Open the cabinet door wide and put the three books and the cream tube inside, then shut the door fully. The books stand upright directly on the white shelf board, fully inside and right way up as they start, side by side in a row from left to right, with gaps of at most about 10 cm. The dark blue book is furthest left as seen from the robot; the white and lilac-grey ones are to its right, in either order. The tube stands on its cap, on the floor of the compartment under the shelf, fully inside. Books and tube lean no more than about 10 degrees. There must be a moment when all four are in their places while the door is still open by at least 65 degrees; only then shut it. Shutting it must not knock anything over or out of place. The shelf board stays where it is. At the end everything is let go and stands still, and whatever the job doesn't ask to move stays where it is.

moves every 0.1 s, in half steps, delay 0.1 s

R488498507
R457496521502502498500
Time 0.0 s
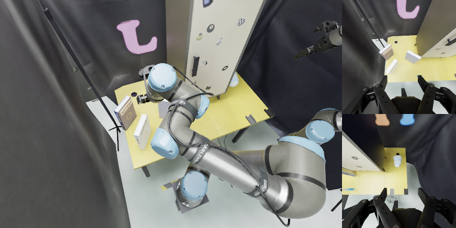C558 R684656446484589543593498538088 L482652365482587546594501535087

R409492543
R354488559506504496500
R300490565508504497500
R249494553512504497500
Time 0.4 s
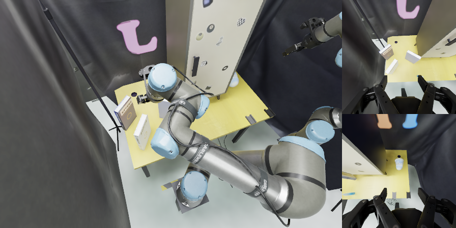C558 R666655454487588545593495536088 L482652365482587546594501535087

R205504526514502501500
R300504505510502501500
R282512480512502503500
R254518450517502507500
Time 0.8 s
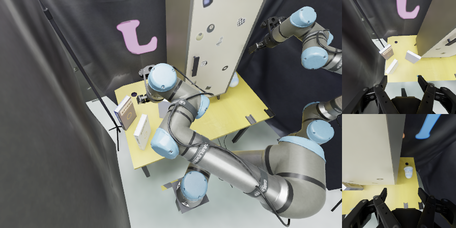C558 R623655458488585551594493534088 L482652365482587546594501535087

R274518451514498505500
R290524423515498509500
R281530394515498511500
R302528400513498511500
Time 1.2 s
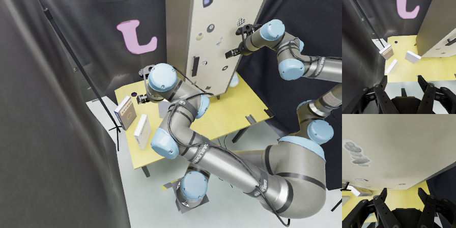C558 R576660445483578560594494534088 L482652365482587546594501535087

R334530396511498511500
R353528391511498511500
R329534362513496513500
R397522409509498509500
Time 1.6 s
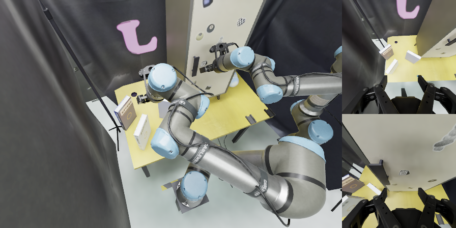C558 R547665424477572565594498535088 L482652365482587546594501535087

R457510459502498506500
R487502489
hold
hold
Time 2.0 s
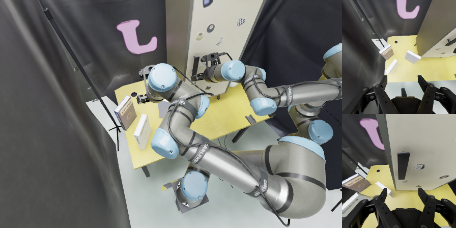C558 R541667419475571566593500536088 L482652365482587546594501535087

hold
R485498535
R462500603
R452502634
R471504592
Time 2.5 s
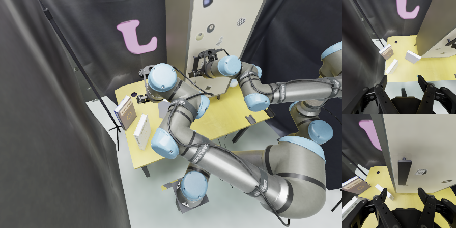C558 R536667433475571566593500536088 L482652365482587546594501535087

R490502529
hold
hold
hold
R500500500500502500460
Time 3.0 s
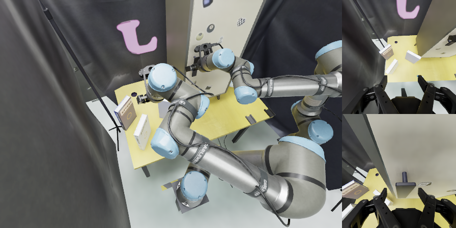C558 R535667436475571566593500536088 L482652365482587546594501535087

R500498500500502500460
R500498500500500500460
R500500498500500500460
R500502498500500500460
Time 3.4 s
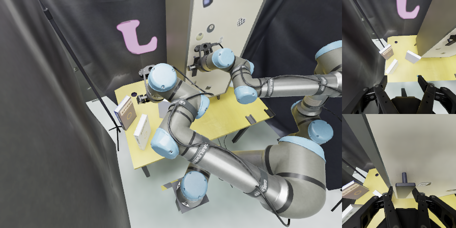C558 R535667436475571566594500535053 L482652365482587546594501535087

R500500500500502500460
R500498500500500500466
R500498500500500500469
R505498490500496500469
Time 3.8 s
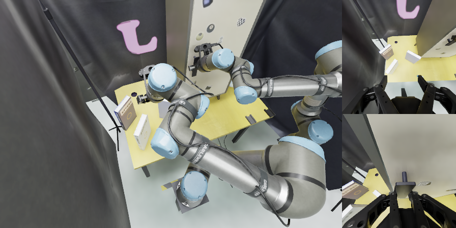C558 R535667436476571566594500535032 L482652365482587546594501535087

R510498479500490500469
R516498469500488500490
R516498469500488500490
R516498471500488500490
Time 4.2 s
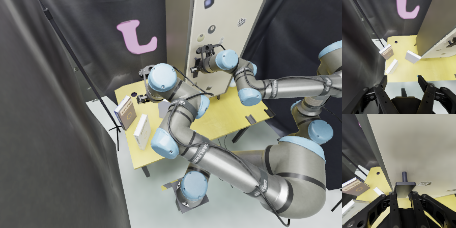C558 R537667432472571565592499540032 L482652365482587546594501535087

R514498471500488500490
R516498473500488500490
R516498473500488500490
R518498471500488502490
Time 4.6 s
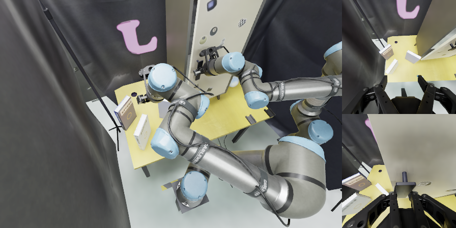C558 R540667427467571562588499547032 L482652365482587546594501535087

R518498471500488502490
R520498470500488500490
R518498473500488500490
R518498473500488500490
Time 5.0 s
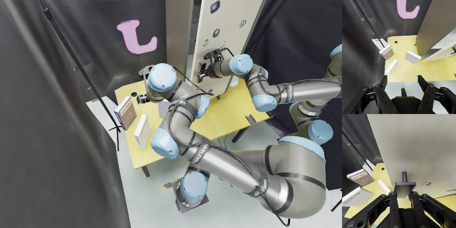C558 R543667423463571560585499553032 L482652365482587546594501535087

R520498472500488500490
R520498472500488500490
R522498472500488500490
R520498474500488502490
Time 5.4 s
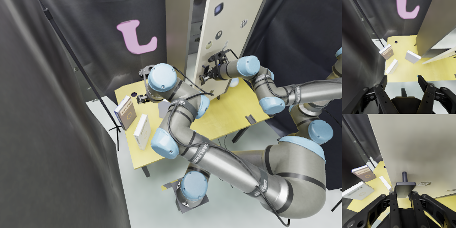C558 R546667418459571558581499559032 L482652365482587546594501535087

R520498474498488500490
R520498474498488500490
R522498474500488500490
R524498474500488502490
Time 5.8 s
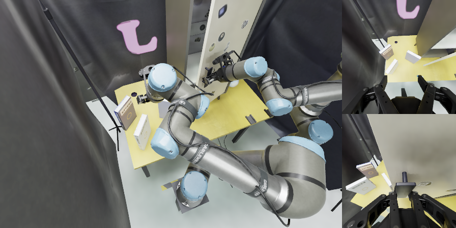C558 R551667413455571554576499565032 L482652365482587546594501535087

R524498476500488502490
R524498476500488500490
R522498476500488500490
R522498478500488500490
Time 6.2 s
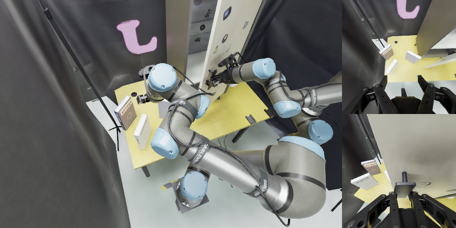C558 R554667410451571551572499570032 L482652365482587546594501535087

R524498478500488500490
R526498478500488500490
R526498478500488500490
R526498478498488502490
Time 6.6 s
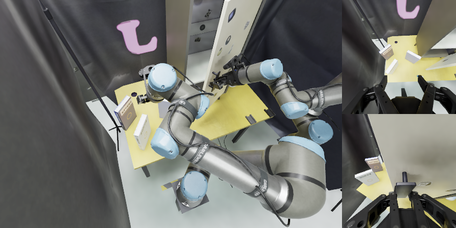C558 R559667406448571547566499575032 L482652365482587546594501535087

R524498478498488502490
R525498480500488502490
R525498480500488500490
R527498480500488500490
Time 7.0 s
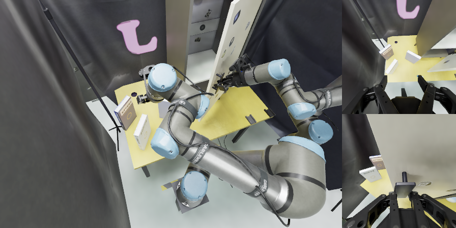C558 R564667402444571543560499580032 L482652365482587546594501535087

R529498480500488500490
R529498480500488500490
R527498482500488500490
R527498482498488500490
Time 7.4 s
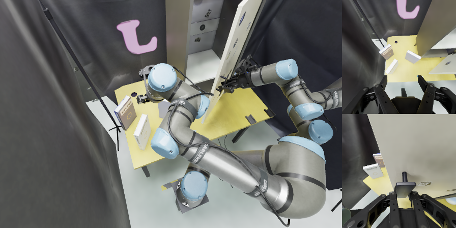C558 R569667400442571539555499583032 L482652365482587546594501535087

R529498482500488502490
R529498482500488502490
R529498484500488502490
R529498484498488500490
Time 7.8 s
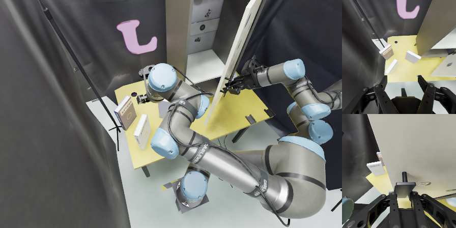C558 R574667397439571535549499587032 L482652365482587546594501535087

R529498484498488500490
R529498484498488500490
R529498486500488500490
R531498486500486500490
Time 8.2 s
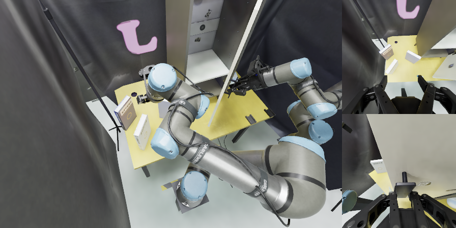C558 R580667394436571530542500591032 L482652365482587546594501535087

R531498486500486500490
R531496486498486500490
R529496488498488500490
R529496488498488502490
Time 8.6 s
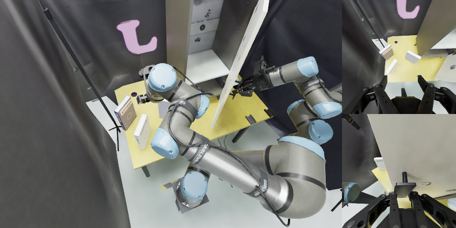C558 R585667392435572525535499594032 L482652365482587546594501535087

R531496490500488502490
R531496490500488502490
R531496490500488500490
R531496490498488500490
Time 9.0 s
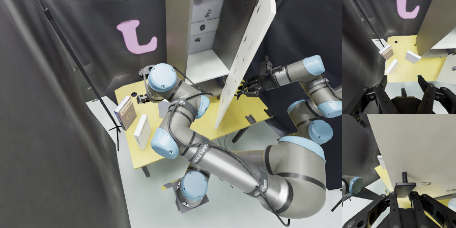C558 R590667391433571521529499596032 L482652365482587546594501535087

R531496490498488502490
R531496492498488502490
R532496494500488502490
R532496494500488500490
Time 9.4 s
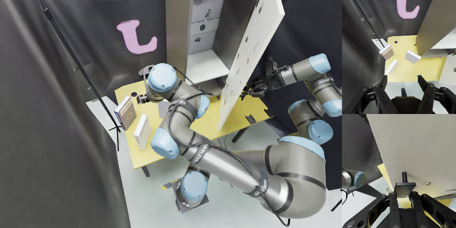C558 R597667390432571515521500598032 L482652365482587546594501535087

R532496494500488500490
R532496494498488502490
R532496494498488502490
R532496496498488502490
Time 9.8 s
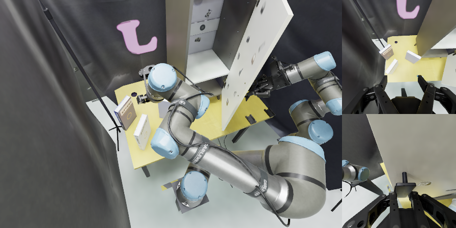C558 R603667389431571510514500599032 L482652365482587546594501535087

R532496496500488500490
R534496497500486500490
R534496497500488502490
R532496498498488502490
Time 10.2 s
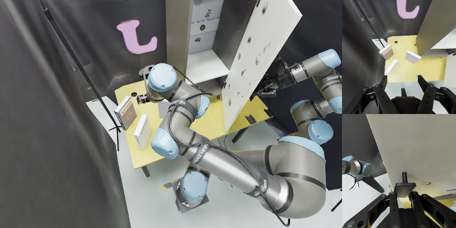C558 R608667389430572506508500600032 L482652365482587546594501535087

R530496498500488502490
R530496500500488500490
R532496502500488500490
R534496501498488500490
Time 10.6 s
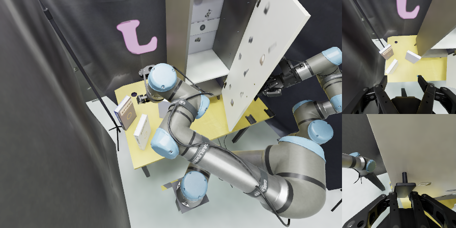C558 R613667389430571501500499600031 L482652365482587546594501535087

R532496502498488502490
R530496502500490502490
R526496502500490502490
R522496500500492500490
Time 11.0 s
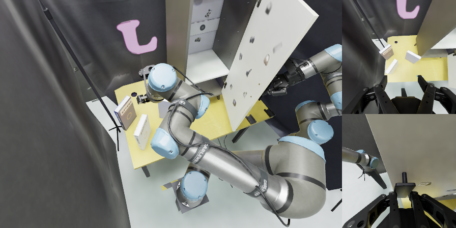C558 R619667390430571496494500600031 L482652365482587546594501535087

R518496501500492500490
R516496501500494500490
R518496501500492502490
R516496501498494502490
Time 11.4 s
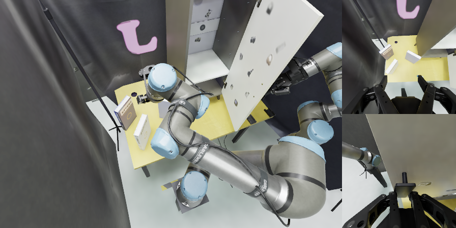C558 R622667390431572493489500599032 L482652365482587546594501535087

R514496501498494502490
R512496501
R510496501500496500490
R510496501500496500490
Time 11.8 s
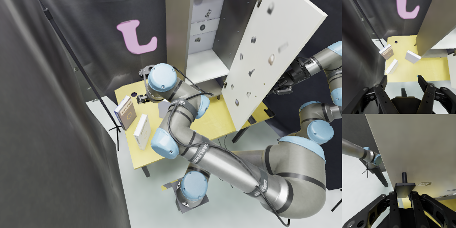C558 R625667391430571490486500599032 L482652365482587546594501535087

R510496501
R508496501500496502490
R506496500
R506496500
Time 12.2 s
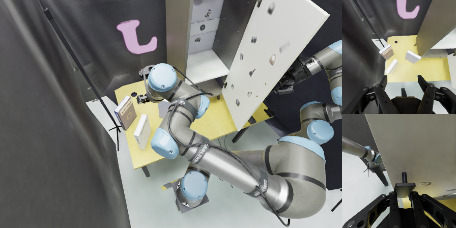C558 R627667391431571489484500599031 L482652365482587546594501535087

R506496500500498500490
R506496500
R506496500500496500490
R504496500
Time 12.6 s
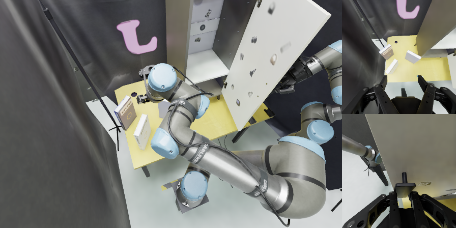C558 R628667391431572488483500599031 L482652365482587546594501535087

R506496500
R506496500498498502490
R506496500
R506496500500496502490
